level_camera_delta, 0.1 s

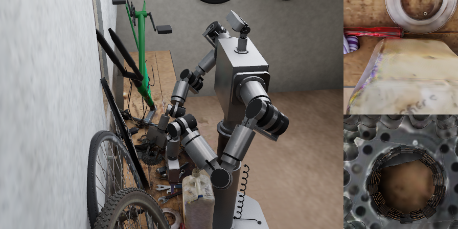R -117 1398 1627, -34 89 -32, -69 0 72, 73. L -3 1129 1125, -4 100 1, -11 -1 99, 78. Camera 1432, 0 56 83, 100 0 0

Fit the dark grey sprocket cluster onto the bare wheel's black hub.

R501488501500500500459 L500500500500500500500
